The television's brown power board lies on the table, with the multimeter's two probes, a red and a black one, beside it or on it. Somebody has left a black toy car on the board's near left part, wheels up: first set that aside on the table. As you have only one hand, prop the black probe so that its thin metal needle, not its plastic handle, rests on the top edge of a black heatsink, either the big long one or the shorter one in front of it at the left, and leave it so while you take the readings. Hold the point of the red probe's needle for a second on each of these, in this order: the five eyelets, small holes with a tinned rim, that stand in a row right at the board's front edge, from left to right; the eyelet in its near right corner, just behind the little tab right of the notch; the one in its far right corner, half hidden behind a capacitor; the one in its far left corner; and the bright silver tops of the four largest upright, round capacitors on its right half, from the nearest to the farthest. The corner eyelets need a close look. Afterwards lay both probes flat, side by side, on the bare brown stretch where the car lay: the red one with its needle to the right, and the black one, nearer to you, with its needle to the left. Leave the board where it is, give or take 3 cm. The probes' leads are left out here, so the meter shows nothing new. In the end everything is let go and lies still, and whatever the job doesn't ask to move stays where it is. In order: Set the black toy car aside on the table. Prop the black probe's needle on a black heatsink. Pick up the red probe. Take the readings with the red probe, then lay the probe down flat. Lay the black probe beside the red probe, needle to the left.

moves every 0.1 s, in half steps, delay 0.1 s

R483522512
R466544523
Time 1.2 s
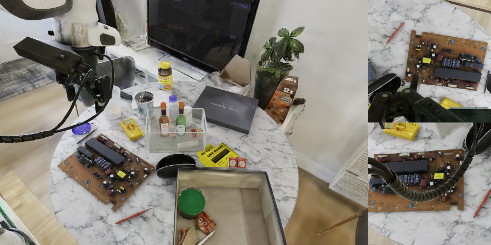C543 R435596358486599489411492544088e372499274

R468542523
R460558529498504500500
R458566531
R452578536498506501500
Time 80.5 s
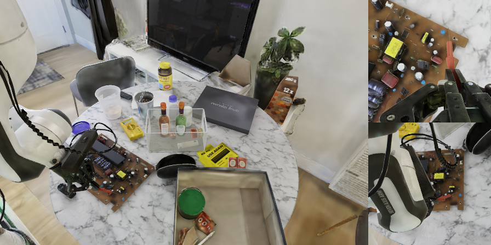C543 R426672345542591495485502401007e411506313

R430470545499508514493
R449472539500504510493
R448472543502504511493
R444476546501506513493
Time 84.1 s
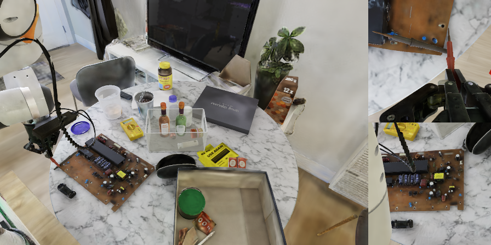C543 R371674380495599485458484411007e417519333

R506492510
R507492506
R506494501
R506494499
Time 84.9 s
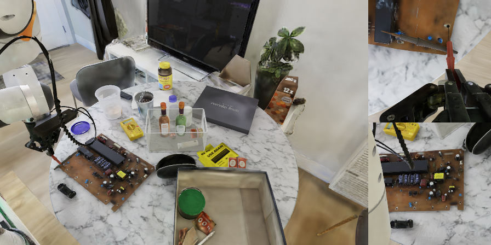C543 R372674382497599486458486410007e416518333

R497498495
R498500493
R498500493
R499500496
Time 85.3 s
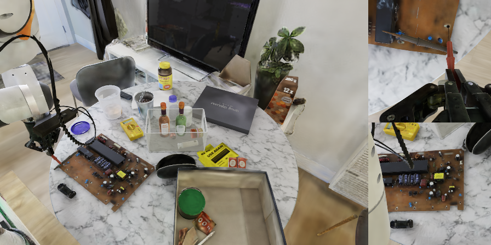C543 R372673381497599486458486410007e415518333

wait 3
R500502500
R502506500
R502510500
R501514502
R501514502
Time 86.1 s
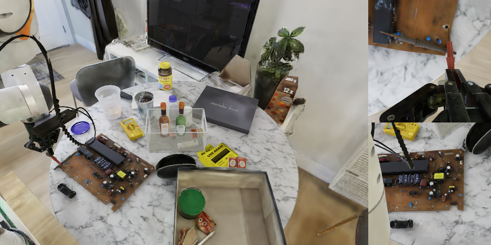C543 R372674381497599486458486410007e415518333

R500512502
R498512501
R495512503
R495510503
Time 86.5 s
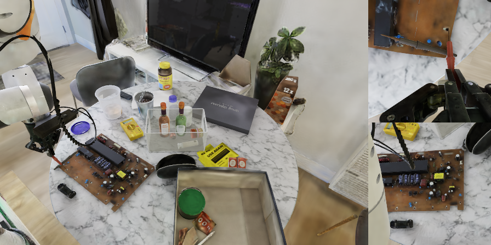C543 R373674381498599486458486410007e415518333

R493508504
R494506507
R496504509
R498502508
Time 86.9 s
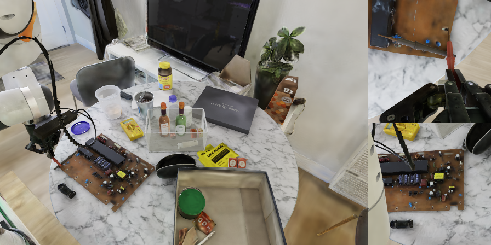C543 R372675380497599485458486410007e416519334

R499500506
hold
hold
hold
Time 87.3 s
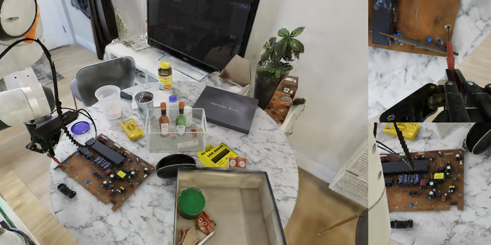C543 R372675381497599486458486410007e416519335

R500500500
hold
hold
hold
hold
hold
R500502500
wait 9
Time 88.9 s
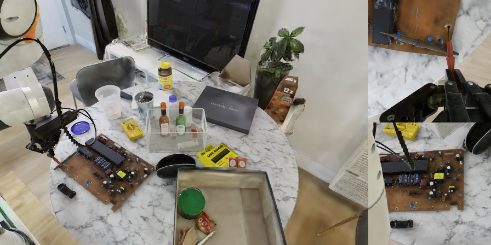C543 R372675381497599486458486410007e416519335

hold
hold
hold
hold
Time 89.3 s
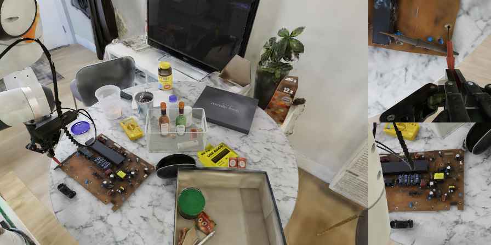C543 R372675381497599486458486410007e416519335

hold
hold
hold
R500490500
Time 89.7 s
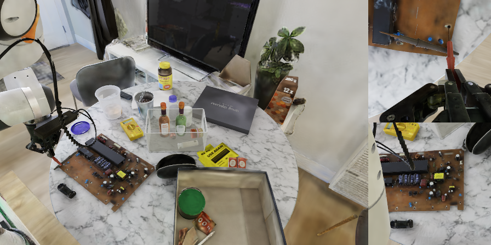C543 R372676381497599486458486410007e416519334

R500478500
R520464486498500501493
R539454474497500503493
R543458467
R554470454494498499493
R552480449492498498493
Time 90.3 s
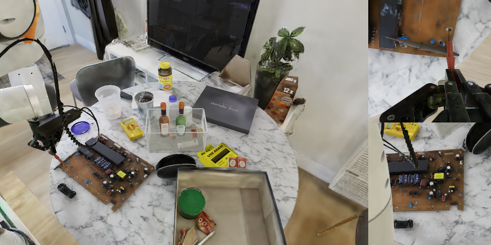C543 R375672381493599486457485411007e419518330

R545486451492498498493
R537486458494496499493
R530490462494496499493
R524494467
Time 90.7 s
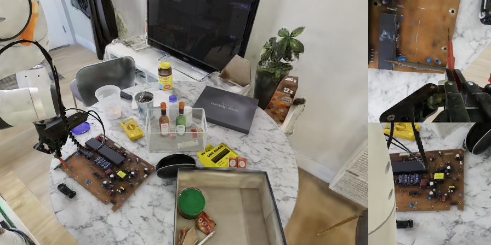C543 R381672377493599485457483412007e420516326

R520496470
R519496474
R515498479
R511500482
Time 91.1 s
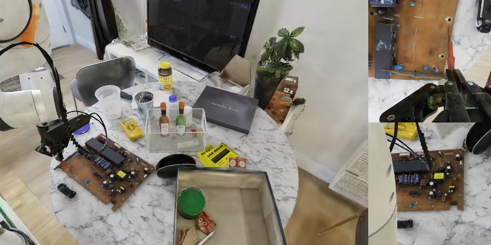C543 R384673375492598483456482412007e421516325

R508500485
R505502487
R500502490
R498502491
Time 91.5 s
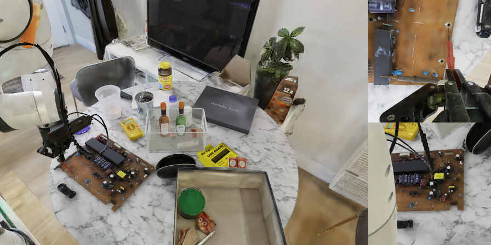C543 R385674374493598482456481412007e421516326

R498500493
R498498493
R497496495
R497496495
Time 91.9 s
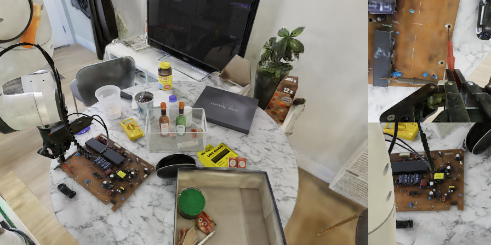C543 R385675374493598482457481412007e421517326

R495496495
R497496495
R498496493
R499496494
R501496496
R502496499
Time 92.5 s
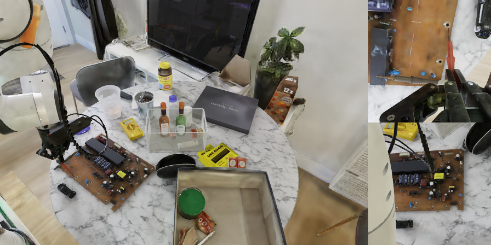C543 R384675373493598482457481411007e421516326

R504496499
R504496501
R504496501
hold
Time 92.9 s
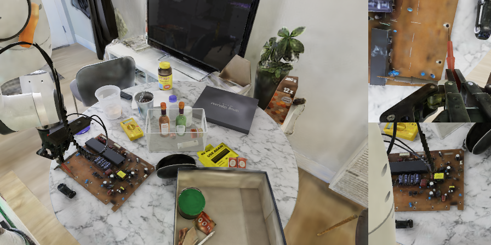C543 R385674373494598483458481411007e421516326

hold
hold
hold
hold
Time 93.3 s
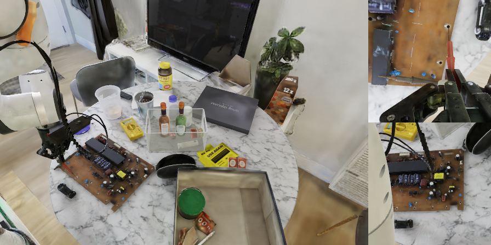C543 R385674373494598483458482411007e420516326

R499504498
R499508498
R499512498
R500514498
R500514500
R498514501
R498512501
R497512503
